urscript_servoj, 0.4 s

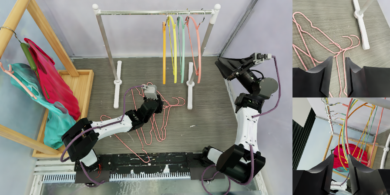R joints -28 70 58 39 -61 101, 336 -291 437, 79 57 22, 31 -7 -95, 31. L joints -58 95 55 15 -24 -35, 302 -66 136, 79 -47 -39, -33 -86 38, 27. Camera -86 28 947, 46 -2 -89, -3 -100 1
servoj([-0.4909, 1.2149, 1.0135, 0.6800, -1.0580, 1.7618]) # right
rq_move(164) # right
servoj([-1.0037, 1.6632, 0.9646, 0.2630, -0.4190, -0.6096]) # left
rq_move(174) # left

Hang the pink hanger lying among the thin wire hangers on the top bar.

rq_move(162) # right
servoj([-1.1374, 1.8567, 1.1465, 0.1063, -0.6665, -0.5816]) # left
rq_move(188) # left
